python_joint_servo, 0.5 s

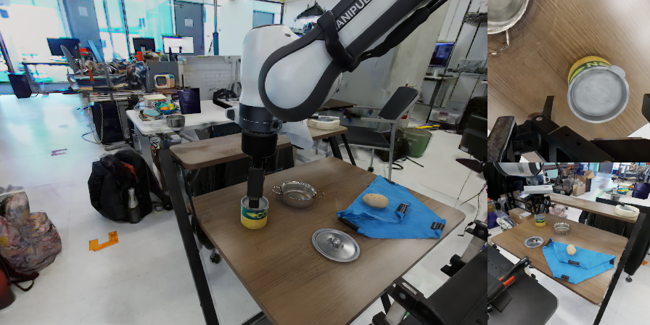R joints -6 56 25 -89 -32 139 -21, 659 182 71, 0 -1 -100, -82 57 -1, 83. Camera 257 440 382, 79 -44 -43, -47 -88 4
arm.servo_j([-0.104, 0.974, 0.429, -1.557, -0.560, 2.427, -0.367])
arm.gripper.move(0.083)

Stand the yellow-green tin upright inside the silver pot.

arm.servo_j([-0.106, 0.974, 0.432, -1.557, -0.553, 2.425, -0.384])
